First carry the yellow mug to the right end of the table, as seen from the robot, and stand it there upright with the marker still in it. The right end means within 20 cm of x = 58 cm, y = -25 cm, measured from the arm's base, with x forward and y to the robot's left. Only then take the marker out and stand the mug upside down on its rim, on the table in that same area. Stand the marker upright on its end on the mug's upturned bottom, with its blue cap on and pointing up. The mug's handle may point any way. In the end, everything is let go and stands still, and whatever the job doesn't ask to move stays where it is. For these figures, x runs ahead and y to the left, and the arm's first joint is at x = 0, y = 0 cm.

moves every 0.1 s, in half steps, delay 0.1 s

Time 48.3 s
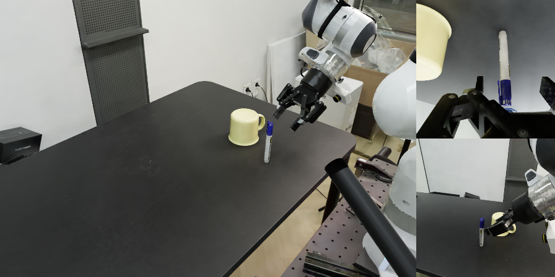C533 R551630466439571465551501414070e594492410

R502504504
R500504504
R499504503
R499502503
R499502503
R499502503
R499502503
R500502504
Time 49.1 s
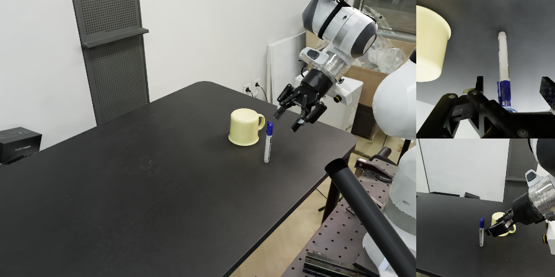C533 R551630466439571465550501414070e594492411

R498500505
R500500504
R499498503
hold
hold
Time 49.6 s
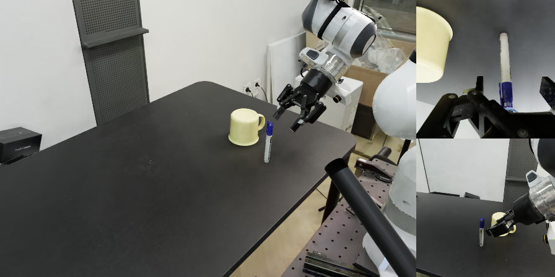C533 R551631467439571465550501414070e594493412

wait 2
R489510490
R479522484
R466538476
R459550471
R458556469
R460558468
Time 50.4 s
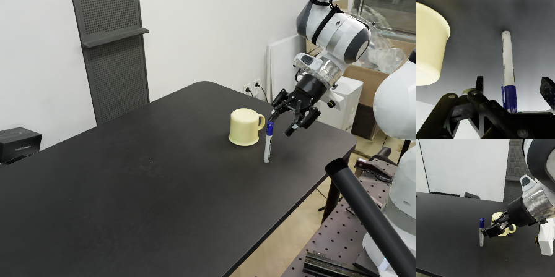C533 R547633465439570464551501414070e593494413

R469548473
R476538478
R483528484
R487522486e508504507
R493516490504502498460e511502504
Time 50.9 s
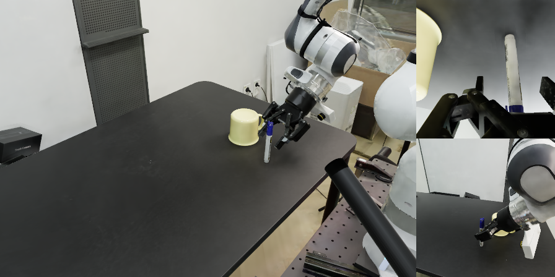C533 R540642460439570463551500414070e590497418

R498510492502502499460
R506506495502504499460
R507504497501504497460
R507504497503504496460
R505504496503502496462
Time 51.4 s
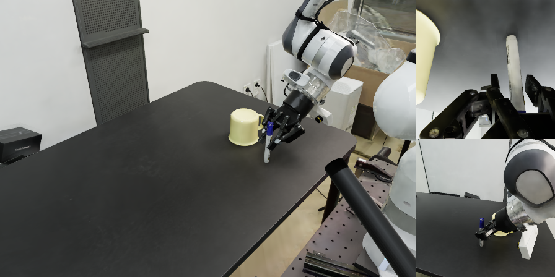C533 R539643460439570463551500414033e591498419

R504502494502502499472
R504500494502502499481
R505498496502502499485
R505498496502500499485
R505498496502500499485
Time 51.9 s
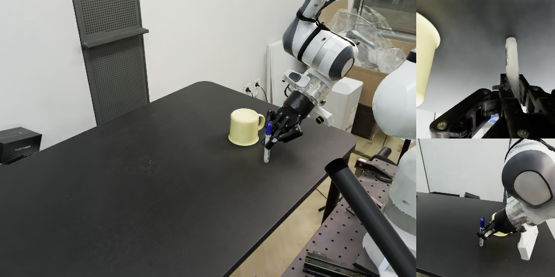C533 R539644460439570464550500414015e591498419

R503498496
hold
hold
hold
R496478506
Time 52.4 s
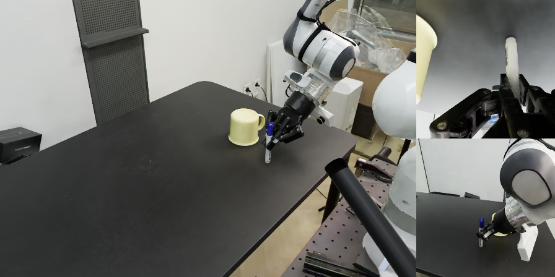C533 R540644459439571465550501414015e591497418

R495460509
R492422515
R490390516
R488366521
R490354525494500496490
R481372549494498496490
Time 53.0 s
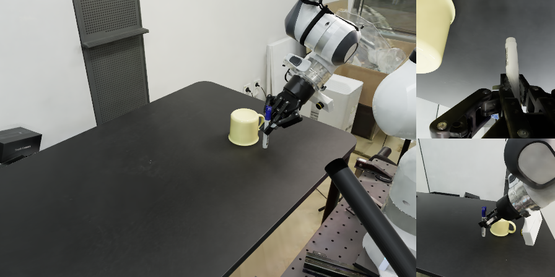C533 R538633462438571467550504414015e592493411

R472392576493498495490
R460434601491498495490
R450468617489498496490
R446498622489498496490
R442516624488496497490
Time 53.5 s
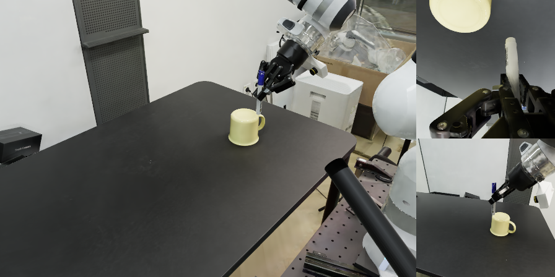C533 R532613477438572470549506413015e591490406

R454538598488496497490
R468554571488496497490
R481546543488496497490
R490534525489498496490
R495518518491498495490
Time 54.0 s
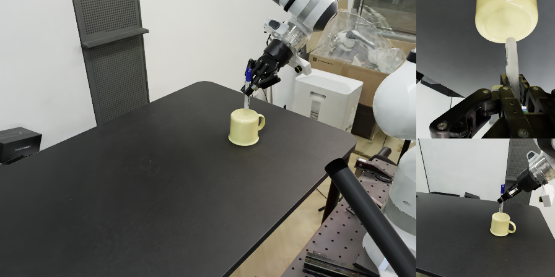C533 R526618490437571468549505413015e590498419

R495506513493496495490
R496502511493496495490
R498504510493496495490
R497504508493498495490
R498506505494500496490
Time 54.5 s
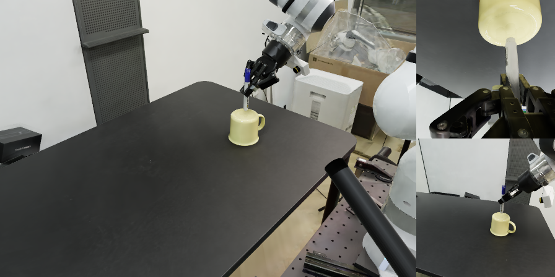C533 R525618491438571466550503414015e590499421

R499506503
R503504501
hold
R504498498
R502496499
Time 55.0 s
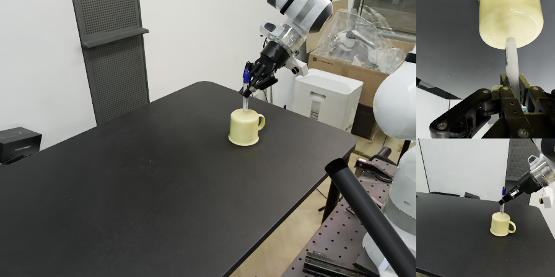C533 R525620492439571464550500414015e589501423

R501496497
R501496497
R501496497
R501496497
R501496497
R501496497
R501496497
R501498497
R501498497
R500500496
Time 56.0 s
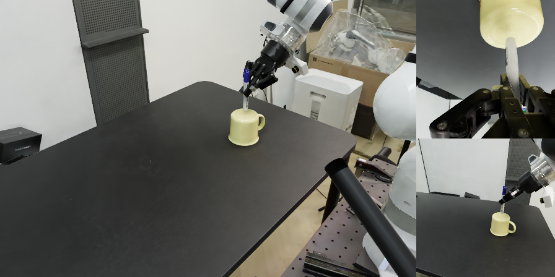C533 R525619493439571464550500414015e589501423

R502500495
R502502495
R502508495
R501514497
R500518500
R499522503
R498520505
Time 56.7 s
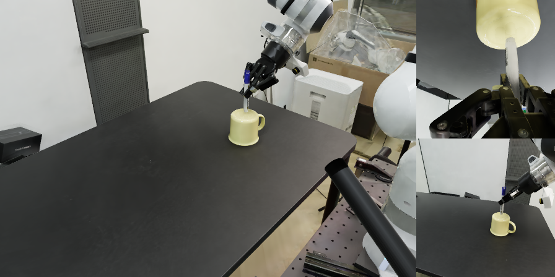C533 R525620491439571464550499414015e589501423

R496518506
R497518508
R496516511
R496516511504500503540
R496516511505500502540
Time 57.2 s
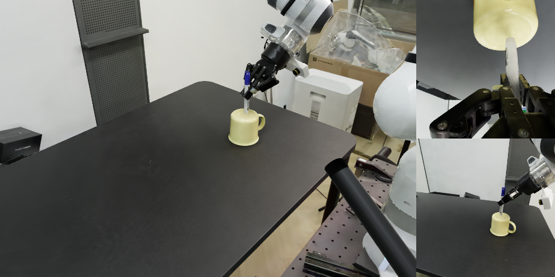C533 R525620491439571463550499414015e589501423

R496516511505500502540
R495512509504498503540
R495506507501498502540
R494500505501500502540
R506484513501500502535
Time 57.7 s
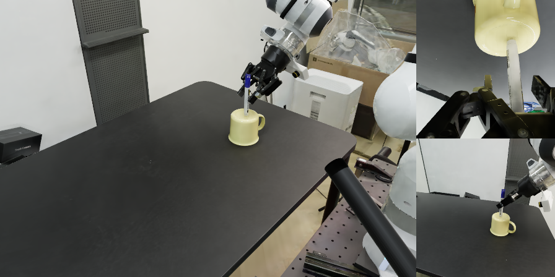C533 R526623491440571464551499414053e589502424

R519470520501500502526
R533452526501500502517
R546440527498500501508
R561426526
R572416525
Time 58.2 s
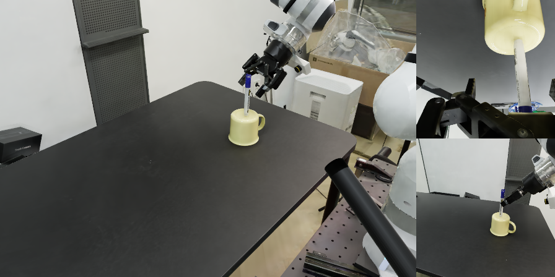C533 R527620495439571466550502413088e590502424

R567422519
R560430513
R540452501494498496500
R525470492494498496500
R515482486493498495500
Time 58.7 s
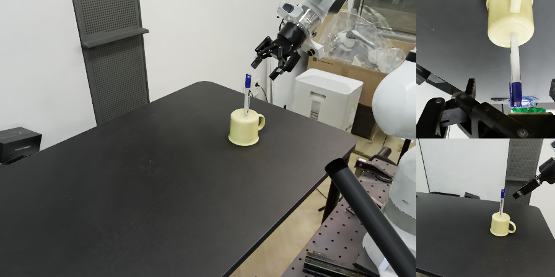C533 R537608502437571467550504414088e593500422

R515488484493498495500
R513488485493498495500
R513488485493500495500
R510488489494500496500
R510488493
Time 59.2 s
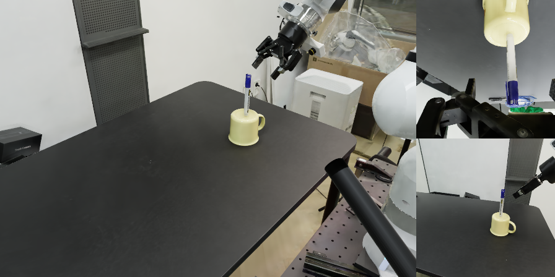C533 R538608501439571465551502414088e593500422

R507492497
R504496498
hold
hold
R496502500
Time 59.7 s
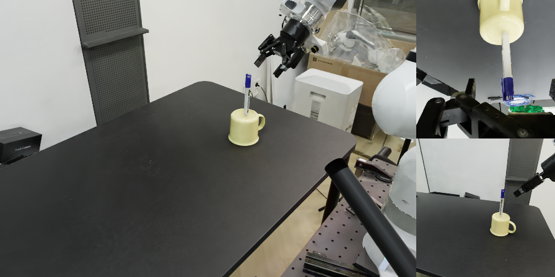C533 R539606500439571464551500414088e594499421

hold
hold
hold
hold
hold
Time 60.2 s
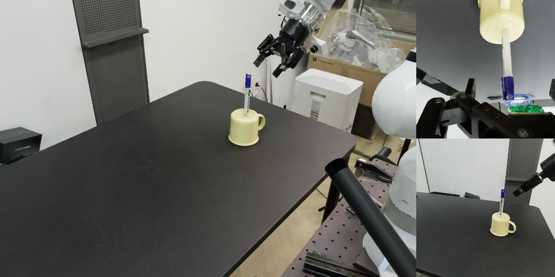C533 R539606500439571464551500414088e594499421

hold
hold
hold
hold
hold
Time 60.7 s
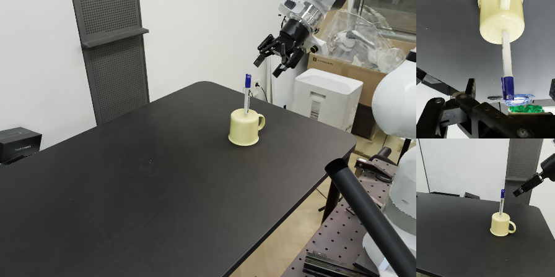C533 R539606500439571464551500414088e594499421

hold
hold
hold
hold
hold
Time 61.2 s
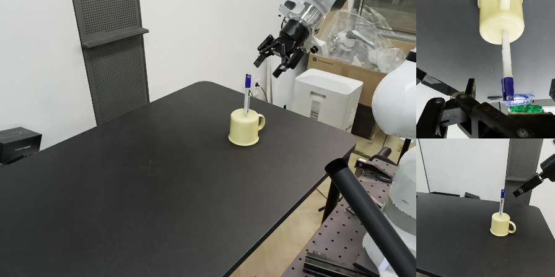C533 R539606500439571464551500414088e594499421

hold
hold
hold
hold
hold
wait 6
done
